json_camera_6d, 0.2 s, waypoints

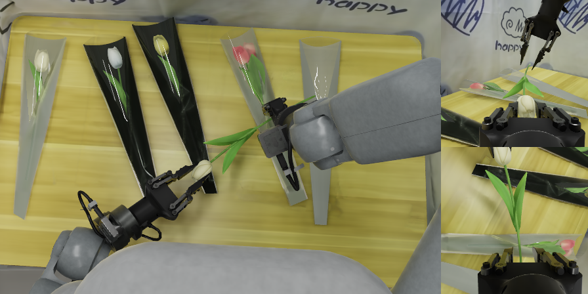R 100 -55 1022, -16 -10 98, -42 -89 -16, 35. L -39 49 1020, 75 -54 38, 63 75 -18, 29. Camera 1122, 0 -24 -97
{"right": {"position": [0.100, -0.055, 1.022], "rotation": [-0.894, 0.437, -0.100, -0.418, -0.894, -0.161], "gripper": 0.035}, "left": {"position": [-0.039, 0.049, 1.020], "rotation": [0.190, -0.381, -0.905, 0.632, 0.753, -0.184], "gripper": 0.029}}

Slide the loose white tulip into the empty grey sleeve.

{"right": {"position": [0.114, -0.070, 1.018], "rotation": [-0.981, 0.187, -0.048, -0.181, -0.978, -0.099], "gripper": 0.077}, "left": {"position": [-0.043, 0.052, 1.020], "rotation": [0.191, -0.381, -0.905, 0.631, 0.753, -0.184], "gripper": 0.026}}
